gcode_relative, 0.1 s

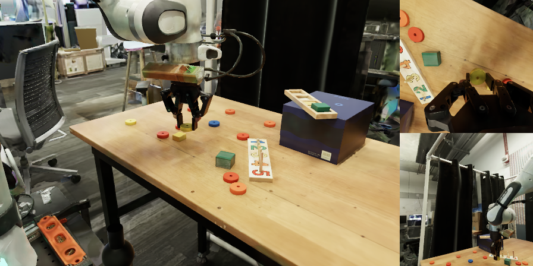R 483 51 80, 3 0 -100, -45 89 -1, 35. Camera 12 -583 397, 58 71 -40, 78 -63 0

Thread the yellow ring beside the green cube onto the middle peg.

G91 G1 X8.4 Y-11.6 Z1.6 A0.0 B-0.1 C0.2 S0.2
